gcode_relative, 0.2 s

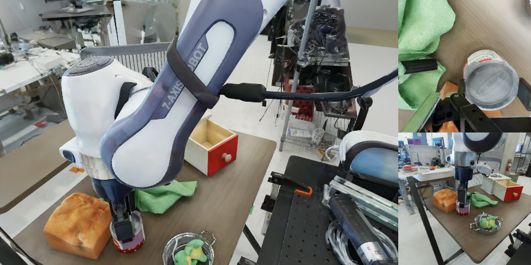R 594 187 53, 0 0 -100, -72 69 0, 65. Camera 290 433 528, 39 -73 -56, -88 -47 0

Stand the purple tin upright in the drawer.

G91 G1 X-0.7 Y-9.4 Z24.3 A0.0 B0.0 C-0.5 S24.7
